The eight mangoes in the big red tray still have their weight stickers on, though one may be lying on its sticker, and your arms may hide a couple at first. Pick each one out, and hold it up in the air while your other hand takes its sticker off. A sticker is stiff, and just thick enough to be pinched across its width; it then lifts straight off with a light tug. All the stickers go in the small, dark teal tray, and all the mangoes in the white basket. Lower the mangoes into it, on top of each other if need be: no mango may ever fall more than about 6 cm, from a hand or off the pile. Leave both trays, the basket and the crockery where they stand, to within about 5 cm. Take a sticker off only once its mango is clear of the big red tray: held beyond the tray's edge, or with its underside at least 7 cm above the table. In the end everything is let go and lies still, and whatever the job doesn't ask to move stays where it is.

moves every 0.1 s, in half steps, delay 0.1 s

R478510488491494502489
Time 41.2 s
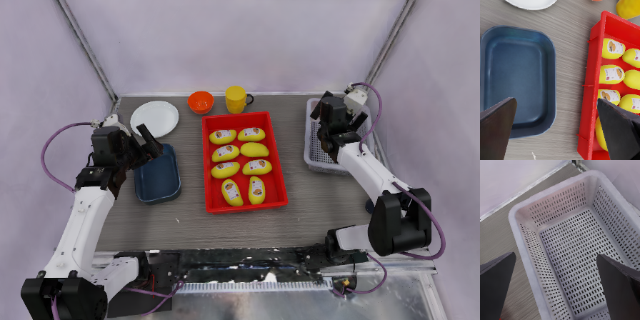C558 R586676400547533582583517446088 L434678365504557582589461523089

R459520475481488501489
R415538452462478505492
R383544432449470508500
R364544418440466510500
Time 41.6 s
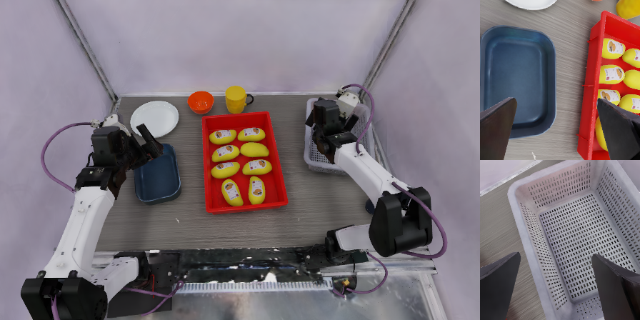C558 R576682394538545581588509453078 L434678365504557582589461523089

R361550412434466510500
R367568405428468509500
R371574398424468508500
R372572396424468508500
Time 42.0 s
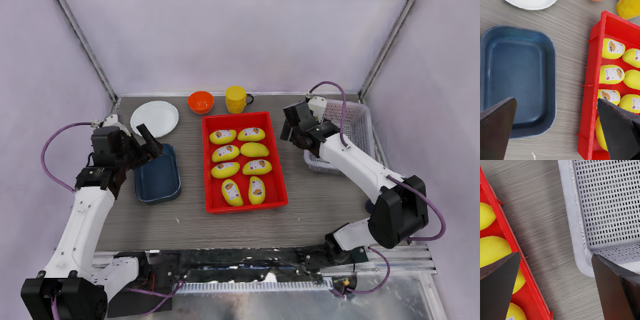C558 R552690383520570568596499472078 L434678365504557582589461523089

R370562395424468508500
R372556400428470509500
R376552401428470509500
R396554412436474509500
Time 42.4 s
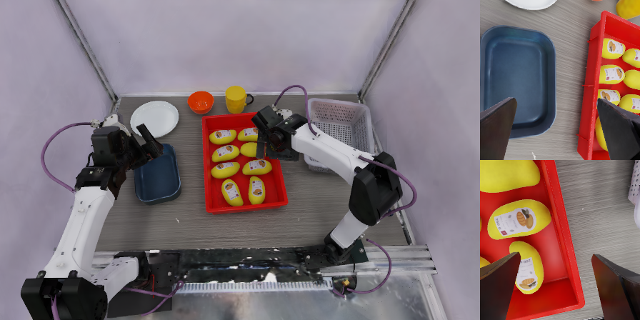C558 R531701369508591542600495493078 L434678365504557582589461523089

R412554422443478506500
R449546448462488505500
R473534468478494505500
R491512487491500504500
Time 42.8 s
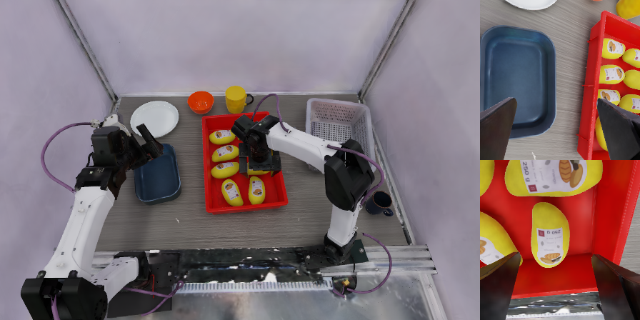C558 R521710360503598521600496503078 L434678365504557582589461523089

R497502495
hold
hold
hold
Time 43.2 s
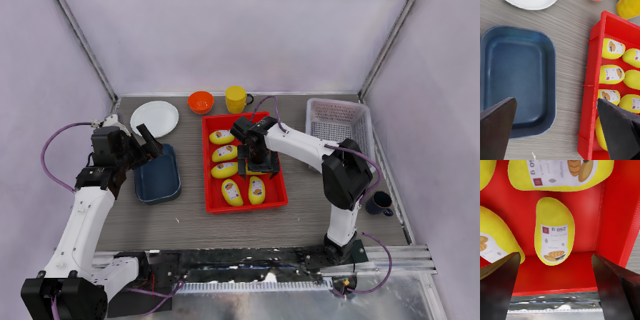C558 R520710359502598518600497504078 L434678365504557582589461523089

R500524498501504504500
R500548498502506507500
R498562500504506507500
R492554506506506508500
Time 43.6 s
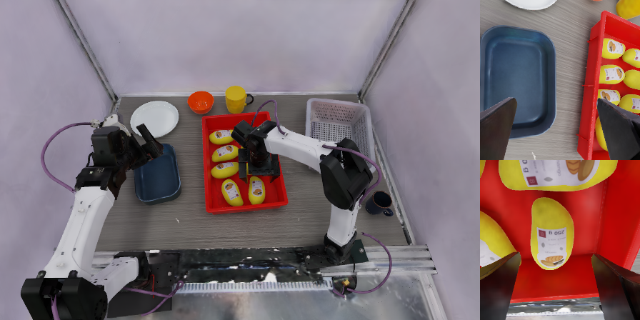C558 R522716357503599517600497504078 L434678365504557582589461523089

R483544516510504511500
R483544518508504508500
R488544514507502506500
R491542512503502503500
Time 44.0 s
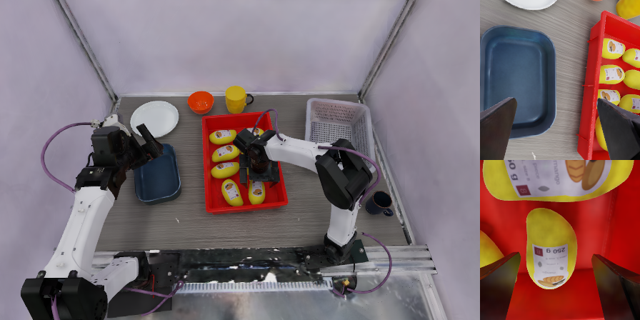C558 R521724357500598519600499503078 L434678365504557582589461523089

R493530511
R493516511
R494508509
R497504505
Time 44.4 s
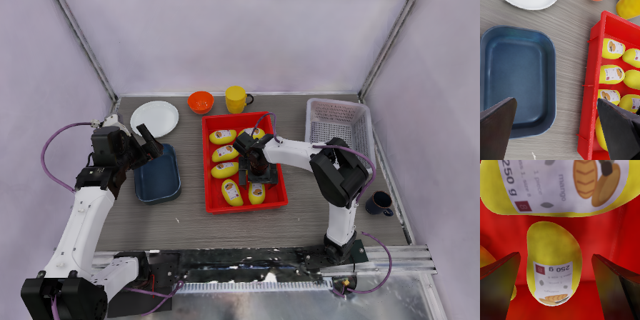C558 R521727358500598519600500503078 L434678365504557582589461523089

R499504504
R500504502
R500504502
hold
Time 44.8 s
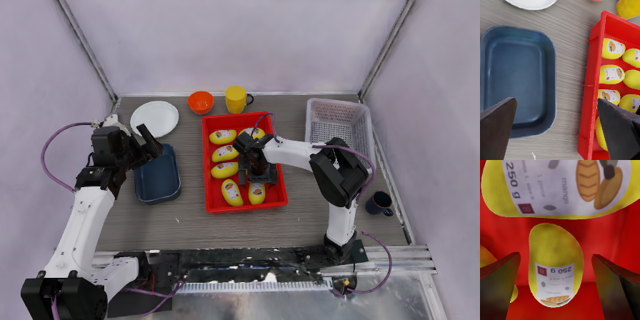C558 R520728358499598520600500502078 L434678365504557582589461523089

hold
hold
hold
hold
R501498502502502500460
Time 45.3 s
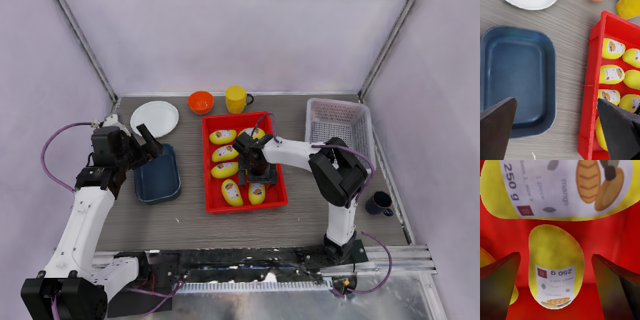C558 R520728358499598520600500502078 L434678365504557582589461523089

R501498502502500500460
R502498500500500500460
R502498500500500500460
R502498500500500500460
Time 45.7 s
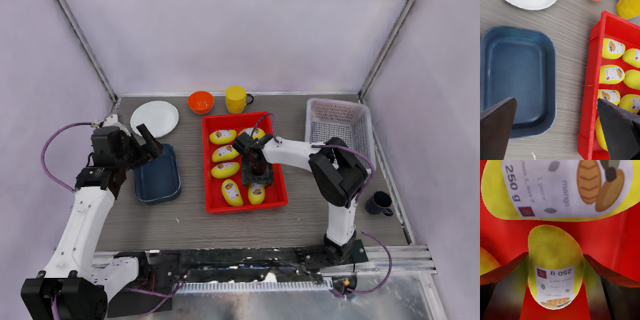C558 R520728359499598520600501502055 L434678365504557582589461523089

R502498500500500500460
R502472500 L523502498505508505474
R502446500 L545504493512514509474
R486412513497512503490 L590508487524530520480
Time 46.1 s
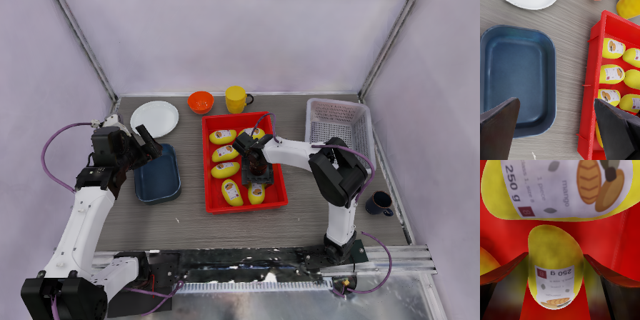C558 R521728358500598519600500502055 L436679364506558581590462520064

R467376533496524507490 L619500486538540528500
R433364562494548515490 L634488492549546535500
R418378570483566516490 L634480499555544534500
R426422556474570514490 L629476505559540535500
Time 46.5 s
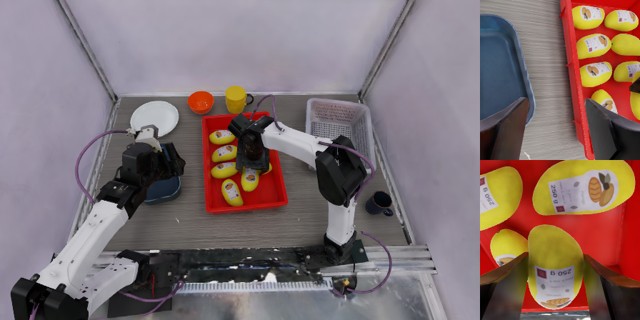C558 R510707370494597524599510486055 L459685358523549584596474489062

R442450535467566508490 L628474507560540534500
R467466506470552505490 L629474514560538532500
R479464495475540502490 L628476518559536529500
R496474484481524501490 L610478530550528523500
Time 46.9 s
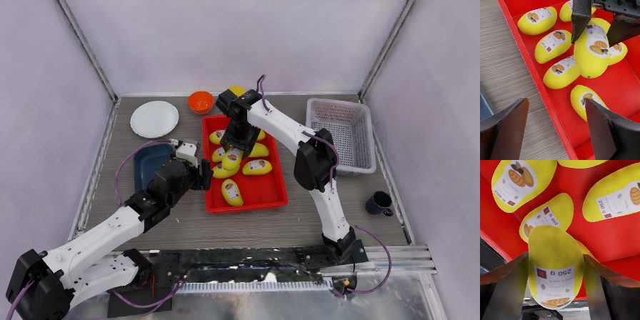C558 R501703378494598517591512461055 L479687355537538584592493462062

R502482482486514499490 L593474540544522515500
R509492482488508499490 L558468548534510504500
R505494487492504500490 L537460550527502499500
R502492490494502500490 L523448541523500491500
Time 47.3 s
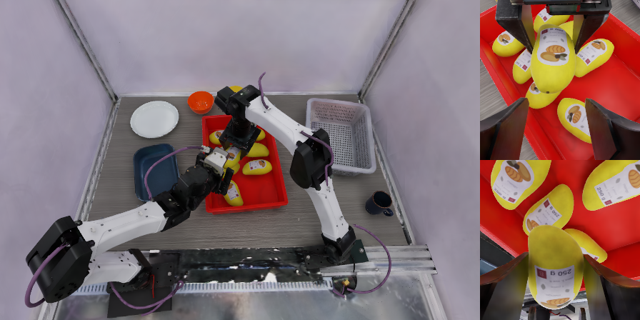C558 R500701377495599512588510453055 L493693358545533583586510449062

R500492492 L517442531521498491500
R500494494 L513444524517498490500
R499494498 L509450521515498491500
L507454520513498491500
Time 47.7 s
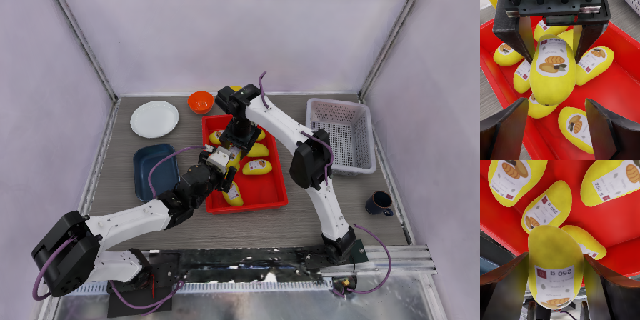C558 R500700376495599510588509453055 L494691360546530584585511449062

L508456518513498491500
L506460516510498492500
L503474511507498496500
L499490506
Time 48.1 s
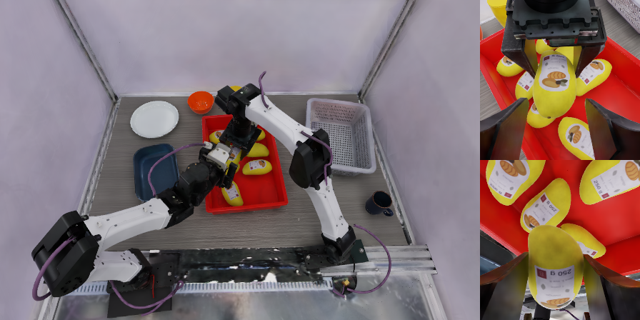C558 R500700376495599509588509453055 L495686362547524585586510450062

L495502503
L496508501
L498508500
L499508498
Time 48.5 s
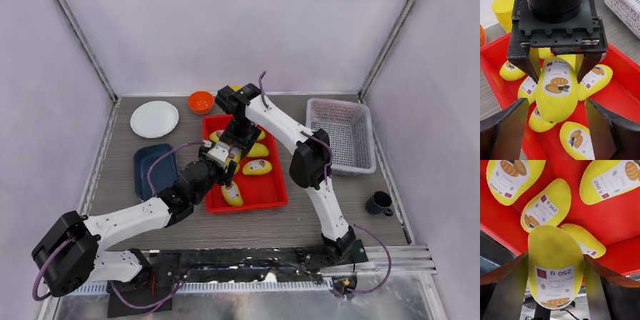C558 R500700376495599509588509453055 L495685363546522586586511451062

L499506498
L499504498
L499504498
L499504498
L499504498
L499504498
L499504498
L499504498
L499504498
L499504498
L499504498
L500504498
L507512512496498501500
L514520526494496500500
L520522536494496500500
L524514543
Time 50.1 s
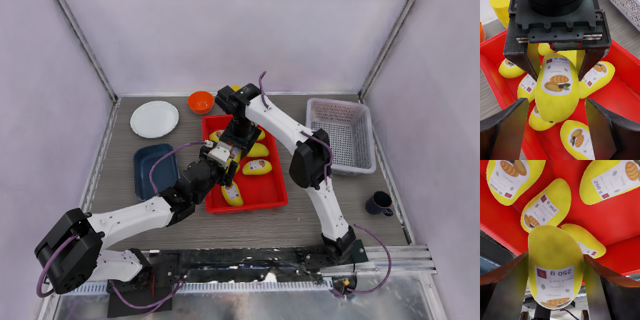C558 R500700376495599509588509453055 L496688364545526585586512451062

L523494539500498494500
L524484535502500490500
L522476526505500489500
L518474517505500489500
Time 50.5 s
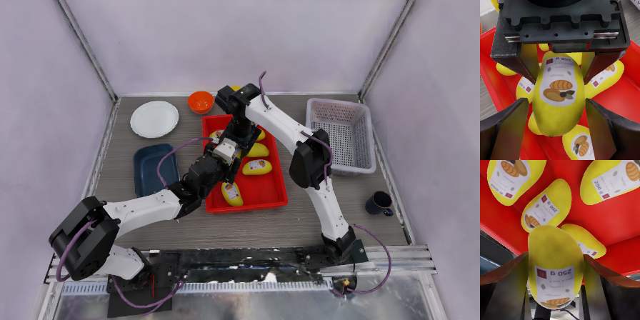C558 R500700376495599510588509453055 L497692368543530585587513452062

L515474514505500489500
L516474512505502489500
L516474512505502489500
L516474512505502489500
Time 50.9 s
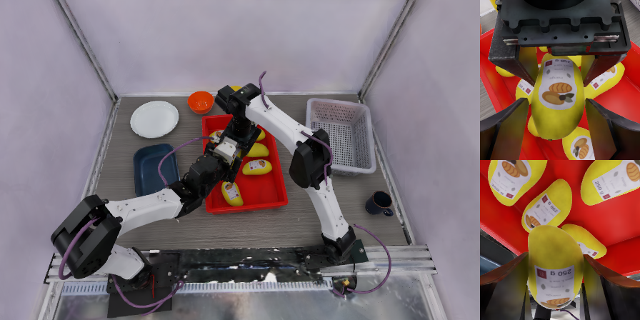C558 R500700376495599510588509453055 L497692369543529585587512452062

L514476512504500491500
L511484505504502493500
L506496501
L502502499
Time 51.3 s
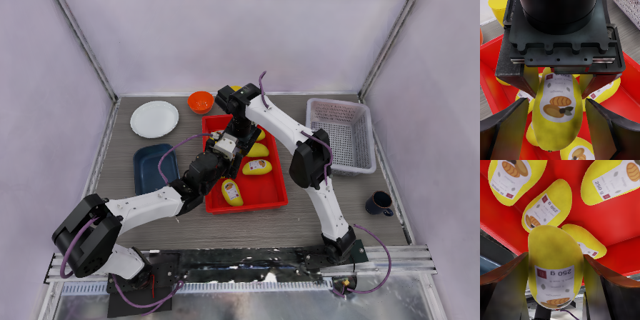C558 R500700376495599510588509453055 L499688371544525586588510453062

L501506496
L499508498
L497508497
L497508497
L497508497
L497508497
L497508497
L497508497
L497508497
L497508497
L497508497
L499506498
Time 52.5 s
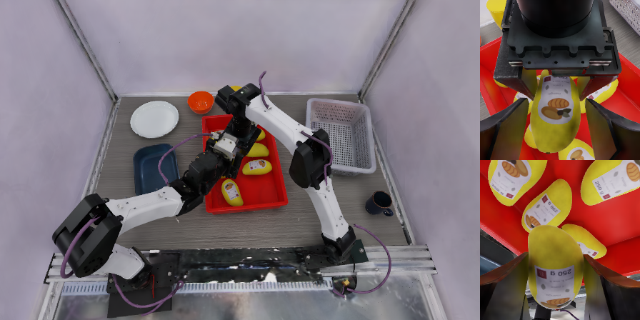C558 R500700376495599510588509453055 L499689370545525586587509452062

hold
hold
hold
L500502500500498502460
